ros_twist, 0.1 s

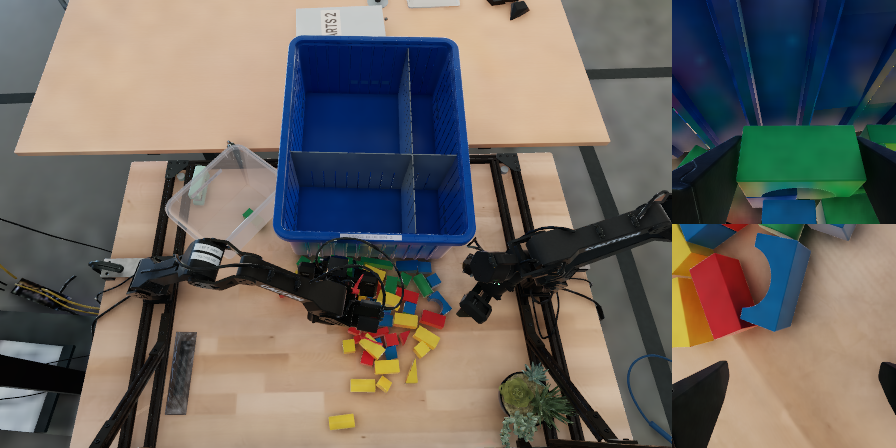R -52 -288 51, -20 38 -90, 70 -59 -40, 80. L 54 11 47, 81 -15 -56, -18 -98 0, 59. Camera -304 22 1037, 42 0 -91, -2 -100 -1

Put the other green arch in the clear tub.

right_twist: {linear: {x: 0.000, y: 0.000, z: 0.000}, angular: {x: 0.00, y: 0.00, z: 0.00}}
right_gripper: {position: 0.080}
left_twist: {linear: {x: 0.000, y: 0.000, z: 0.000}, angular: {x: 0.00, y: 0.00, z: 0.00}}
left_gripper: {position: 0.018}
